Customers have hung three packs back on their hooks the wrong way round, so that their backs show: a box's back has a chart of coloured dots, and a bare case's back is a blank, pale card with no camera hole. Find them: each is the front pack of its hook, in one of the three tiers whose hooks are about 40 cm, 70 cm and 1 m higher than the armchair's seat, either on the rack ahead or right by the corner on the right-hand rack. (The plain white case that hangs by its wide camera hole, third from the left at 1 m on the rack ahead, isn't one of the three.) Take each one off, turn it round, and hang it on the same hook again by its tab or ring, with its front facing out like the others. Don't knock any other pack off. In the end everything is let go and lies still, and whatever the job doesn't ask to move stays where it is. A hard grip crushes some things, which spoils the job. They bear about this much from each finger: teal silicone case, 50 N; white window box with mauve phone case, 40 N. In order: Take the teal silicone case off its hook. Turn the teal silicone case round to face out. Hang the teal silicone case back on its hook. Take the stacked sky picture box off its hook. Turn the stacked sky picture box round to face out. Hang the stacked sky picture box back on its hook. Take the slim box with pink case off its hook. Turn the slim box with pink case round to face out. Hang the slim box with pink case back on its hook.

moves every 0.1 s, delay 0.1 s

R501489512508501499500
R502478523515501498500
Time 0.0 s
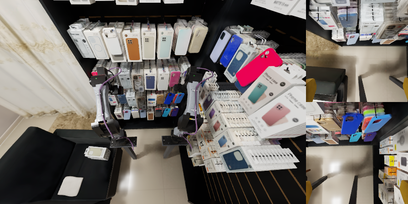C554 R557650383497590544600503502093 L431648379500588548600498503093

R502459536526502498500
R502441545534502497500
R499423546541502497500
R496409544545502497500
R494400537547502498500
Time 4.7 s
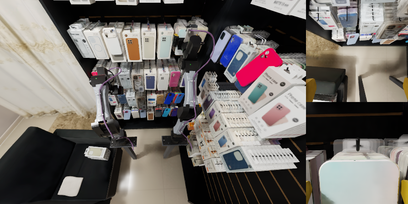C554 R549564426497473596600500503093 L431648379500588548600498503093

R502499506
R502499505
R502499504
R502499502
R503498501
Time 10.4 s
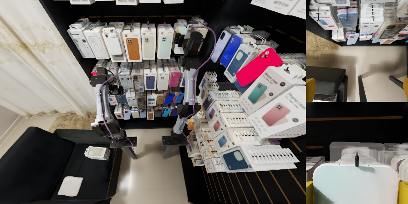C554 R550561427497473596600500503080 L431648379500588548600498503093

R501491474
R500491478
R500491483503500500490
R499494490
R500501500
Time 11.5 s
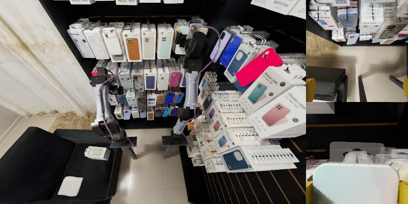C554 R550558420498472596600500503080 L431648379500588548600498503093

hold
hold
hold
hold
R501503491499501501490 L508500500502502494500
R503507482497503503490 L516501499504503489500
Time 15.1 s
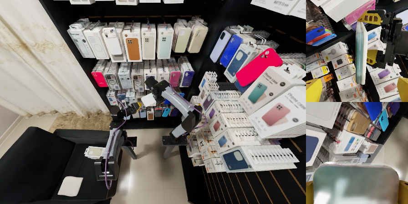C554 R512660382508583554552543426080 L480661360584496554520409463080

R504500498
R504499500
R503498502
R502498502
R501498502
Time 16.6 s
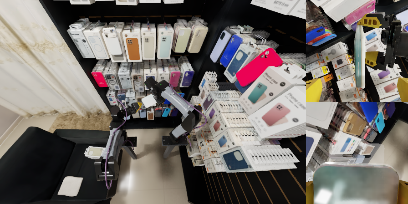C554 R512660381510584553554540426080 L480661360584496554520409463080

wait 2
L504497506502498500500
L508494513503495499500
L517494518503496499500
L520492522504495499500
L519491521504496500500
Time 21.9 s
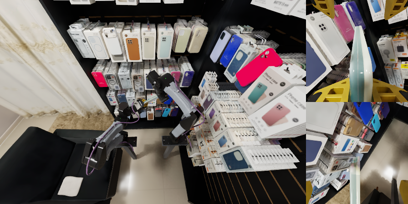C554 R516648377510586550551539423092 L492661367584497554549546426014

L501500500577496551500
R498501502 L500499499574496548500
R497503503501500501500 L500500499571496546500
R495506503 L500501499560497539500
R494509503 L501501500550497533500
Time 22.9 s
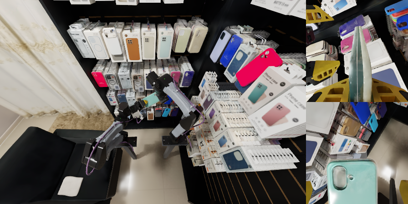C554 R516650376512587548551537422092 L492661367584497554482592535014

R495504503
R495504503
R494503503
R495502502
R497500502
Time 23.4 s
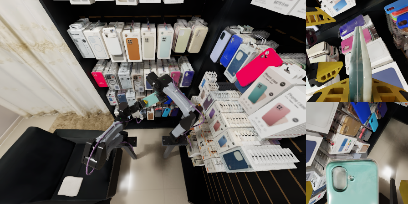C554 R516651377511587548551537422092 L492661367584497554480591537014

hold
hold
R500499499
R501499498
R501499498
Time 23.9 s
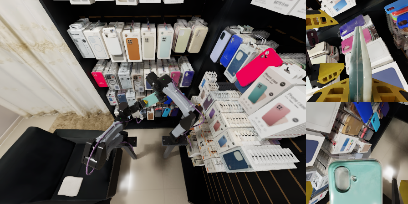C554 R515652378511586549550538422092 L492660367584497554480591537014

R501498498
R501498498
R501498498 L500502499
R501499499 L500502499
L500503499
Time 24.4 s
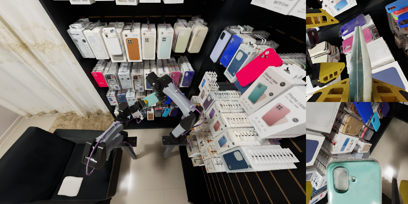C554 R515651378510586550550538423092 L492660367584496554480591538014

L501503500
L501503500
hold
hold
R495505505502499502500
R490510511505497505500
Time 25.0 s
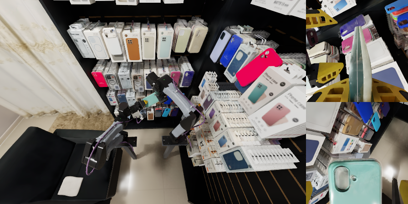C554 R515651378510586550550539423092 L492661367584496554480591537014

R489516513505497506500
R489516514505497506500
R490512513504498505500
R491510511503499504500
R494507510503499503500
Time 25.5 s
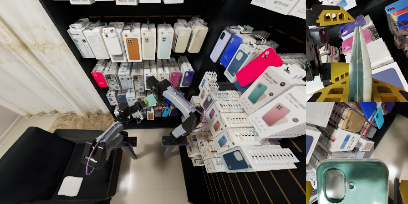C554 R513659379507586551552541425092 L492661367585496553480591537014

R496506508502500502500
R497503507
R497501507
R498502506
R499502505
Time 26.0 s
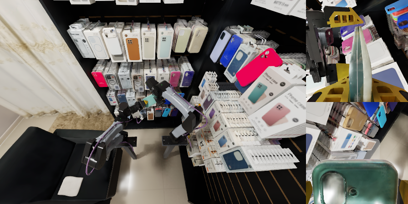C554 R511662381506585552551542425092 L492661367585496553480591537014

R499502505
R499499505
R500499504
R500499504
R500499504
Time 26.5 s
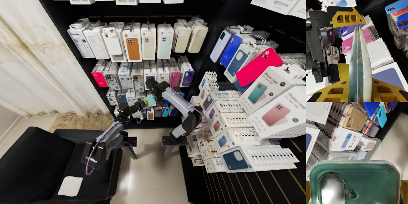C554 R511663381505585552551542425092 L492661367585496553481591537014

R500499504
R501499503
hold
hold
hold
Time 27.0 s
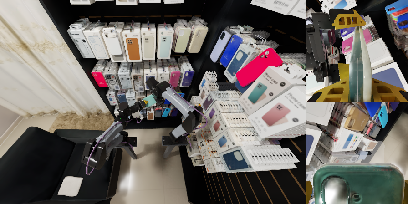C554 R511662382505585553551544426092 L492661367585496553481591537014

hold
R500500499500500500493
R500500500500500500493
R500500500500500500486
R500500500500500500486
R500500500500500500491
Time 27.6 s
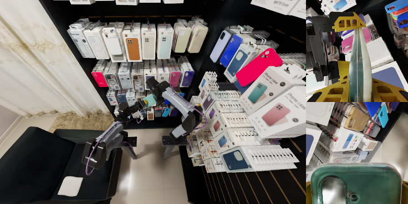C554 R511662382505585553551543426081 L492660367584496554480591537014

R500500500500500500492
R500500500500500500493
R500500500500500500493
R500500500
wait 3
L500500500500500500534
L500500500500500500534
L500500500500500500521
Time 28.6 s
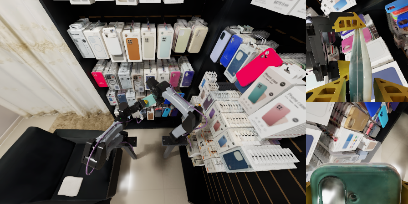C554 R511662382505585553551543426080 L492660367584496554480591537036

hold
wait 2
L492505489498503501500
L483510477495506501500
L472509472495505501500
L468507471496504500500
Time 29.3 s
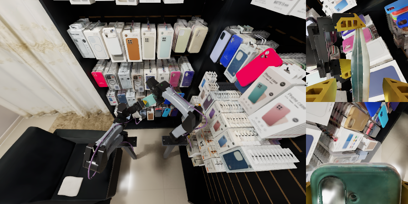C554 R511662382505585553551543426080 L488660364584495554481590538047

R505492501502498496490 L475508485491501498500
R510484502505497492490 L482511499486499495500
R516468505510495488490 L484512512480497491500
R522454507515495484490 L481510520477494487500
R528430510522492480490 L474509529475489484500
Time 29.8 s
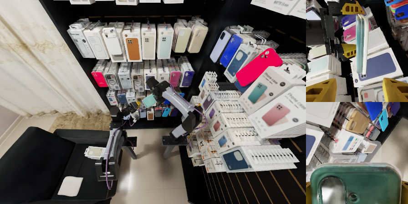C554 R512660383507583556556543429080 L477660363581495559483594531047

R533416511526491475490 L471504532476487482500
R535407513528490473490 L467501533477485480500
R535406513529490472490 L464497534479484479500
R534407514529490472490 L461494535481482478505
R532405516531490473490 L459491536483481478505
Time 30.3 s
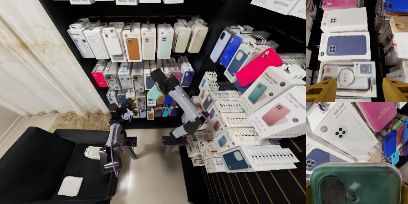C554 R521631387514560579576545453080 L466667375569502572503600494048

R529400518533490475490 L456491535485480478500
R526396518534489476490 L454491535486479478500
R524394518535488477490 L452493533487479477500
R519394518535485478490 L450495532488479477500
R515394517535483479490 L448497530489478476500
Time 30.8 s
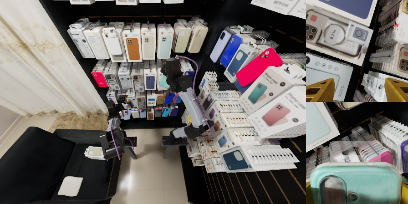C554 R535601394516526595592531476080 L451672387552508585535589470051

R511394517536481479490 L447497529490478476500
R510396523536482478490 L446498527491478476505
R508403531534482477490 L445500527492478476505
R505422539529485479490 L444503524493477475500
R503437541525487482490 L443505523494477475500
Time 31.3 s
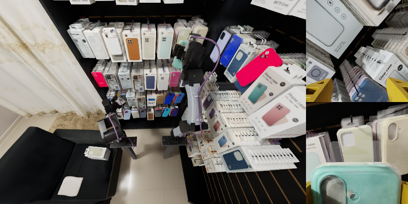C554 R549568403509489599599513493080 L434679396532515594568565467055

R497460535518490488490 L441507521495476475500
R496472529514493492490 L440507520496476475500
R493482519511495496490 L439509519498475476500
R494483512510496497490 L439511518499475476500
R496483507510497498490 L439515517499475476500
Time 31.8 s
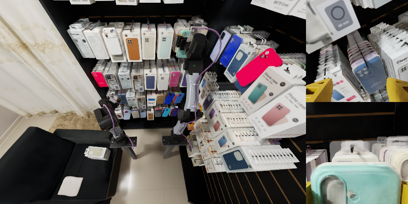C554 R551562417500478598600502501080 L415689403511522597593533482055

R496487508508498499490 L438516517500475476500
R497492510506498499490 L444514517501477480505
R497496512504498499490 L450513518502479484505
R497497512504498499490 L460508520503483489500
R497498512503498499490 L466505523503487493500
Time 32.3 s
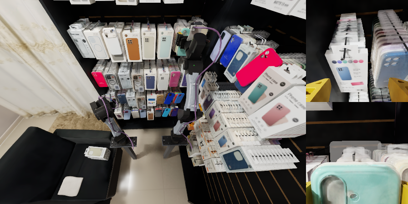C554 R551560417499474597600501501080 L398701408492530595600504507060

R497497511504498499490 L474498524503491497500
R497496510504498499490 L481494524504494500500
R497496510504498499490 L488493521504496502500
R497497508503498500490 L493495518503498502500
R498497504 L493495513502498502500
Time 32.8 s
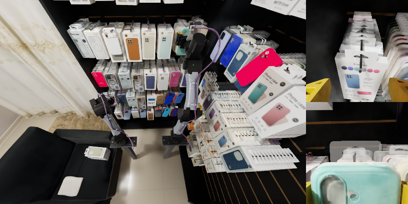C554 R550560420498473596600501502080 L392704415487530594599498515060

R499497500 L491492509503498503500
R499496498 L491493507503498503500
R500498498 L492495506502498503500
L492495506502498503500
L492494506502498503500
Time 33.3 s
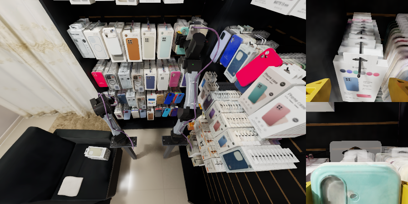C554 R550559420497471596600500503080 L392703417486530594599498515060

L493495505502499502500
L496496504
L497497502
L499498501
L499499500
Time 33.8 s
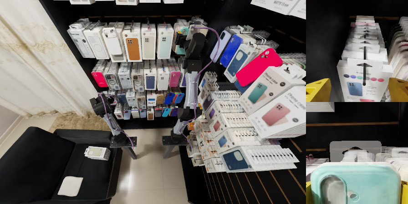C554 R550559421497471596600500503080 L391702418485528595599499516060

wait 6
R500500500
R500501501
R500502503
R500504505499500500490
R500504506
R499505507499500500490
R499506509
R499507511498500499490
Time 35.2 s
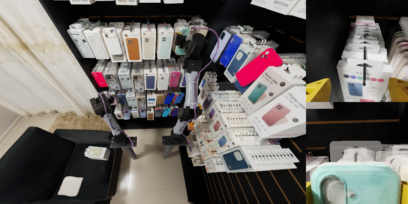C554 R550560421497472596600501503080 L391702418485528595599499516060

R499507512
R499508513
R499509515498500499490
R499511517
R499512518497500499490
R499512519497500499490
R498511517
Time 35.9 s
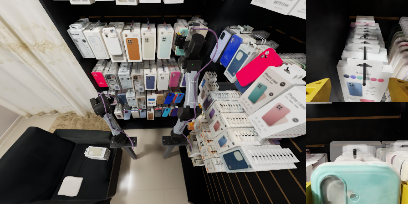C554 R550562423497474596600501503080 L391702418485528595599499516060

R498510517
R498510517
R499510517
R499510517
R499510517
R499510517
R498510517
R499510517
R500511516497500499490
R501511516497501500490
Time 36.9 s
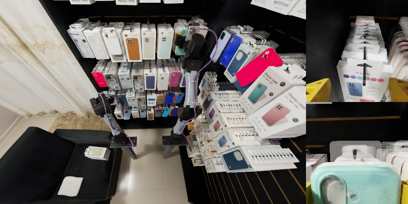C554 R550562423497473596600501503080 L391702418485528595599499516060

R500512516497500500490
R500512516496500499490
R501512516496500499490
R500512516496500499490
R499513514496500500490
R499507505
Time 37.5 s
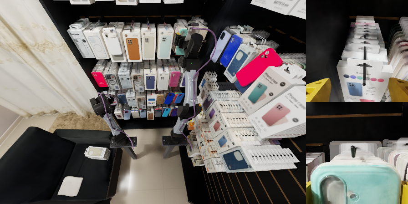C554 R550564428496474597600501504080 L391702418485528595599499516060

R500504498
R501503498
R500503498
R500504498
R501503498
R501503498
R501503498
R501503498
R501503498
R501503498
R500503498498501500504 L501498505499502500500
R501503499 L503496511498505499500
R501503500499501500514 L501494521499505499500
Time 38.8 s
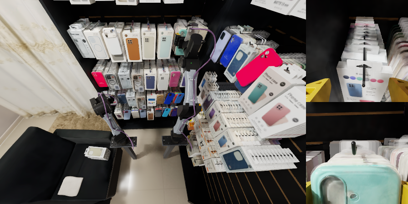C554 R550564427496475597600500504080 L391701419486527595599500515060

R501503501499501500512 L501500526498505499500
R501502499500501500508 L502518519494503497500
R500492494505500500500 L501530512492502496500
R500485486507500500500 L502535504491500496500
R500479477509500499500 L502535500491500496500
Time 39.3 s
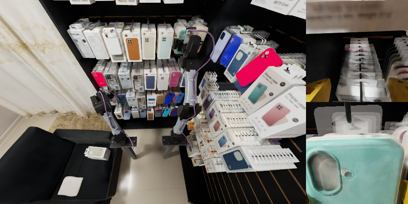C554 R550572429497485599600501503092 L391695430491519598600502509060

R500474464511499499500 L500536498490499496500
R500472456511499499500 L499537497489498496500
R499472451512499499500 L499539496488498495500
R500472450512499499500 L498541495487497495500
R502476457511499499500 L498541495487497495500
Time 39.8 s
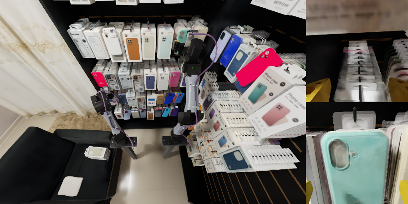C554 R550571417497485599600501503092 L391695431493516599600503507060

R502477465510499499500 L498541494486497495500
R501480480509498500500 L498541494486497494500
R498484491508498500500 L498541494486496494500
R497486498507497500500 L498540494486496494500
R497487499507497499500 L498540494486496494500
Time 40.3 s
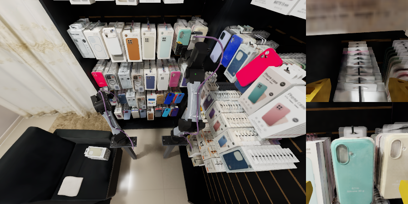C554 R551569407499482598600501501092 L391695431493515599600503507060

R497484498508497499500 L498541494485496494500
R497484498508497500500 L498541494485496494500
R497483498508498500500 L498541494485496494500
R498483497508498500500 L498541494485496494500
R499483497508499500500 L498541494485496494500
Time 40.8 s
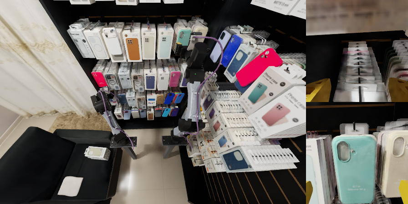C554 R551569407497483598600501503092 L391695431493515599600503507060

R499485498507499500500 L498541494485496494500
R500489498506500500500 L498541494485496494500
R500493500503500500500 L498541494485496494500
R501497501 L498541494485496494500
R500499500 L498541494485496494500
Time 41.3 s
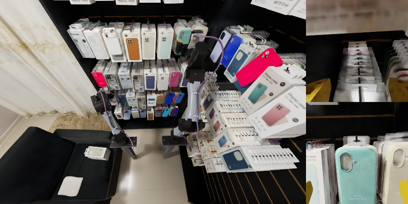C554 R550565406496476597600500504092 L391695431493515599600503507060

L500500500500500500500
hold
hold
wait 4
R500503501
R500503501
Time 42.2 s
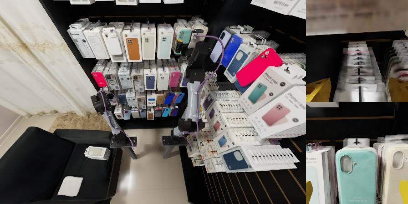C554 R550564406496475597600500504092 L391695431493515599600503506060

R500503501
R500503501 L500503496
R500503501 L500503493498500499500
R500503501 L501506489496499498500
R500503501 L503510485494499497500
R500503501 L503514482491498496500
R500502501 L503519479488498495500
L502521480487498495500
L502524482486498494500
L502525484487498494500
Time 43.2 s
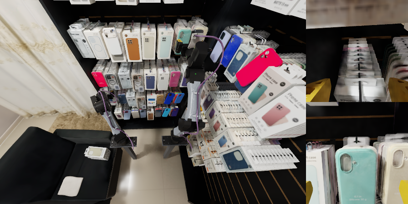C554 R550565406496476597600500504092 L391696430493517598600503507060

L502525485488497494500
L502522486490498495500
L502521486491498495500
L502521486491498495500
L502521486491498495500
L502521486491498495500
L502521486491498495500
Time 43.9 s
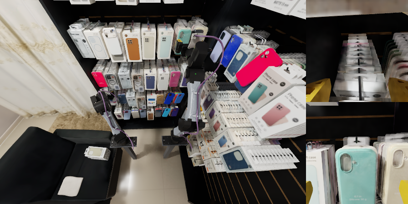C554 R550565406496476597600500504092 L391698429493520598600502507060

L502519488491498496500
L502512492493499497500
L502504496496500499500
L502499498
hold
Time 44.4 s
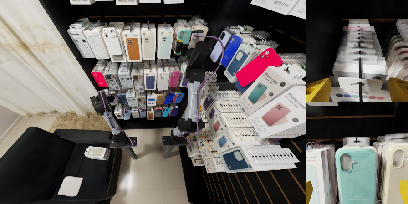C554 R550565406496476597600500504092 L391703426492528596600499509060

hold
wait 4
L500500504
L499500507501499500500
L499501510
L499503513502500500500
